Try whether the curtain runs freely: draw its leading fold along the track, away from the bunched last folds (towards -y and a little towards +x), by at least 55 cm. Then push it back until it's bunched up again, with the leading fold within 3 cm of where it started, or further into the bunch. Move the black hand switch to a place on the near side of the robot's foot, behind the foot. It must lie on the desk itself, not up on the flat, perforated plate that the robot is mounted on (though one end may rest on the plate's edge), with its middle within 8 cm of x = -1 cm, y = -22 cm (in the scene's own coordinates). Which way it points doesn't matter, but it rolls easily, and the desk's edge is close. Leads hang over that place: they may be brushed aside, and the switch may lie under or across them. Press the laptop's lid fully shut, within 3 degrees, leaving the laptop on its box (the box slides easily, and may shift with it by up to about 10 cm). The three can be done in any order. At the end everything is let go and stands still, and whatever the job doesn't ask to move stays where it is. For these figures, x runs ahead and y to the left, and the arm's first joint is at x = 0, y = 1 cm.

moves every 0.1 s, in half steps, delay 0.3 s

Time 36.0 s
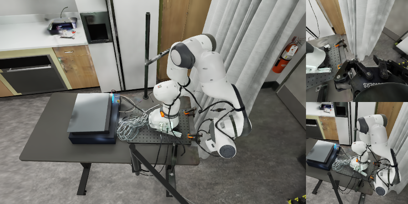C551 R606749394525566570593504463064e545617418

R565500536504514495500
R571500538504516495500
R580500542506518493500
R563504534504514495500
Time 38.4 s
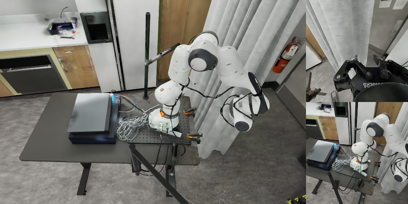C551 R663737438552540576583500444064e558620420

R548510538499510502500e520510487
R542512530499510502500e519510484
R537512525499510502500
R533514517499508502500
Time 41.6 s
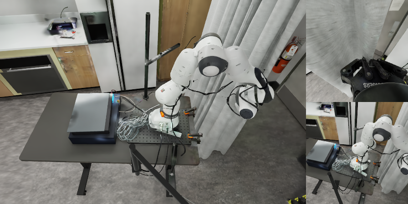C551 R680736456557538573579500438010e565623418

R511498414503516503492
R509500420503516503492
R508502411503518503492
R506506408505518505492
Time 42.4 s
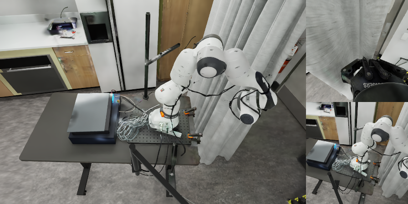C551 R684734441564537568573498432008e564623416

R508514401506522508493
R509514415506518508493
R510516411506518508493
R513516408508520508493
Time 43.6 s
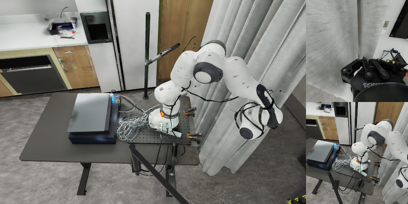C551 R688733406578535552556500417008e563625408

R517516393508522510493
R515518409506520510493
R515518407506520510493
R516518403508522510493
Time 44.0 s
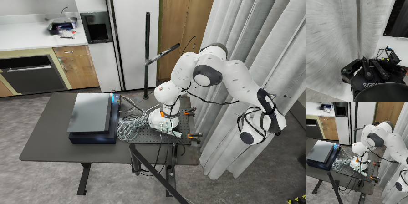C551 R690733395581535547550501413008e564627404

R519518393508524510493
R516518409506520510493
R516518405506522510493
R516518403506522510493
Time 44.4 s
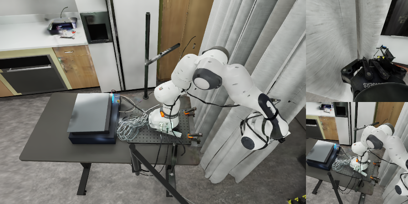C551 R691733383585534541543502410008e564629401

R517516391508524510493
R515516409508520508493
R516514405508522508493
R517514401508522508493
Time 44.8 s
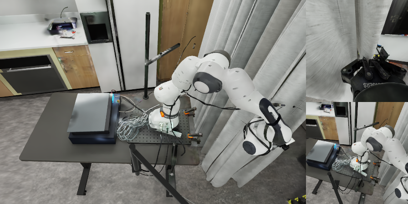C551 R693733371587535534536502407008e565631397

R519512391508524508493
R517512407506520508493
R518512405506522508493e507532460
R519512401506522508493e507534460
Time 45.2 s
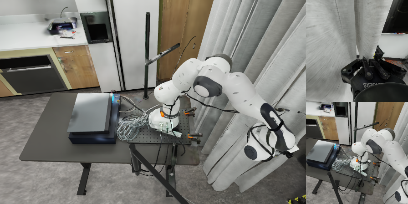C551 R695733359589535528528503404008e566633394

R519512391509524506493
R516510409509520506493
R518510405509522505493
R519508401509522505493
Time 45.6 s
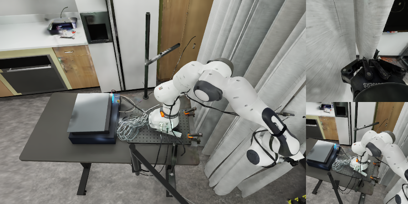C551 R697734347591536521521504402008e567636390

R521506394509524505493
R518506405507522504493
R515506413507520504493
R515506423507518504493
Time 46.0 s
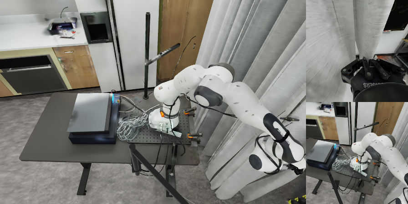C551 R698734336592536514513505401008e568640386

R515506431507516504493
R513504437507516504493
R513504445507514504493
R513504452507512504493
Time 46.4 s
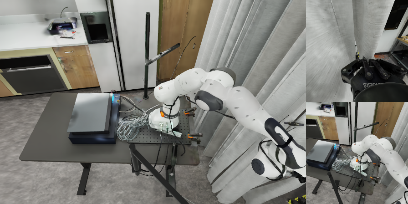C551 R700734326593536509507506400008e569643384

R512504458507512504493
R511504459507512504493
R509504461507512504493
R509504461507512504493
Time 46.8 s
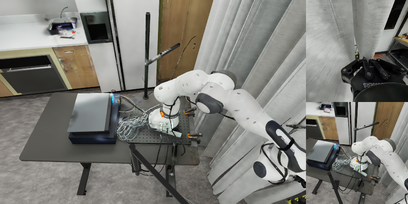C551 R701734320593536505503506400008e570646382

R507504467507510504493
R505504472507510504493
R504504476507508504493
R503502480507508504493
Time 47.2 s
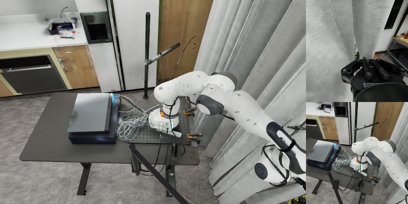C551 R701734317593536504501506400008e571647381

R503502482505508504493
R503502482505508504493
R504502486505508504493
R503502490505506504493
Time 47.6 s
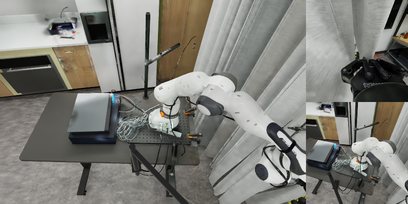C551 R702734315593537503501507400008e571648381

R501502496
hold
hold
R495500532501494498493
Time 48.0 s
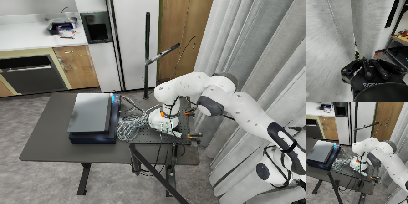C551 R702734313593538501497508400008e572649380

R491500562501488498493
R485500591499482498493
R483496593499482498493
R479486608497478497493
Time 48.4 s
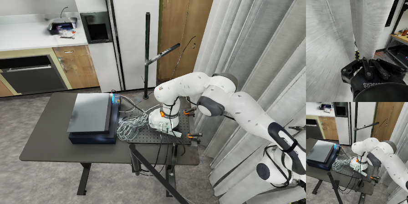C551 R702735314592539501497509400008e572649381

R476472618495476495493
R473460629494472492493
R475452613494476490493
R472450617494476490493
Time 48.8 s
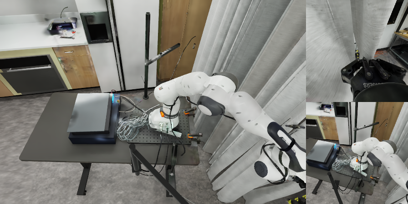C551 R702740322591541505501511401008e572648381

R471450621494474490493
R469450630495474488493
R471452614495476488493
R470454618495476488493
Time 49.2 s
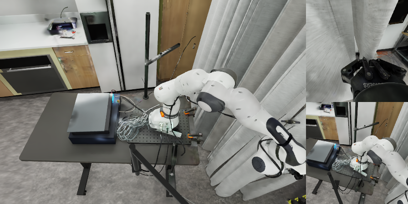C551 R700741334590541513509510401008e571644384

R469454622495476488493
R469454630495474488493
R471454612497478489493
R469454614497478489493
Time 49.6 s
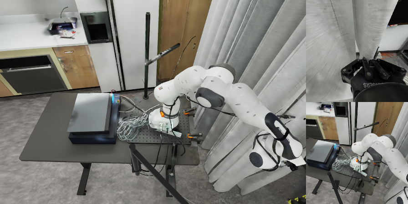C551 R699741346589541520518509402008e569640387

R468454618497478489493
R467456628497476489493
R469456612497480489493
R469456614497480489493
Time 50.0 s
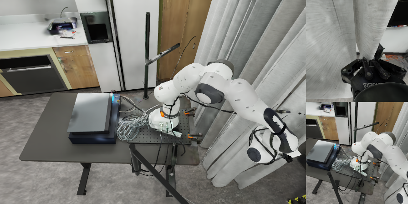C551 R697741359587541528526509404008e568637390

R468456618497478489493
R466456625497476489493
R470456610497480489493
R469456614497478489493
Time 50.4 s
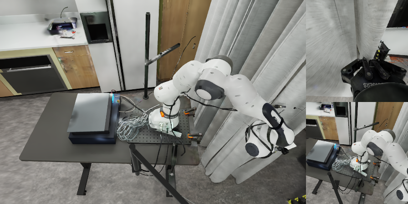C551 R695741371585541534534508406008e567634393

R468456616497478489493
R468458626497476489493
R472458611497480489493
R471458614499478489493
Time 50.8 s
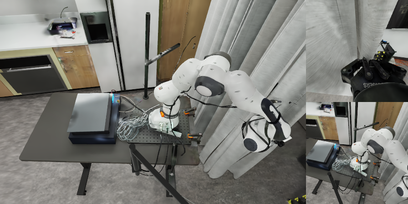C551 R693741383582541541541507409008e566632396

R468460616499478489493
R466460623499476489493
R469460608499480489493
R468460611499480489493
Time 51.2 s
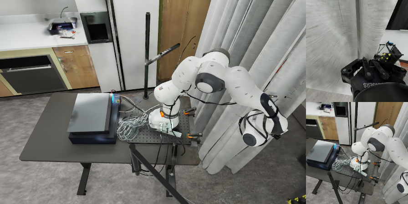C551 R691741395578541547549507413008e566630400

R467460613499478489493
R467462622499478489493
R469462606499480489493
R468462609499480489493
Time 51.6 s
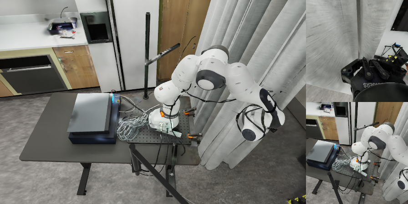C551 R689741408574541553556506417008e566628403

R468462611499480489493
R465464619499478489493e477474546
R468464603499480489493e478476542
R468466603499480489493
